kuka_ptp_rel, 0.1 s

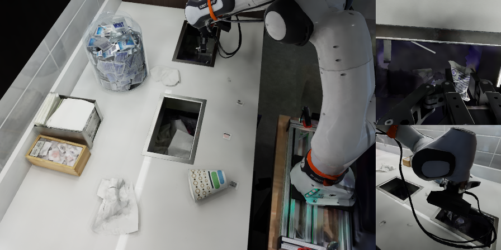R joints -39 35 -6 -96 5 132 -55, 490 -476 27, 0 -1 -100, -13 99 -1, 25. Camera 320 493 905, 13 -53 -84, -97 -24 0

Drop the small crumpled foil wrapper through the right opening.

PTP_REL {A1 -0.10, A2 1.35, A3 0.07, A4 2.11, A5 0.30, A6 -0.70, A7 0.34}
GRIP(14.1)
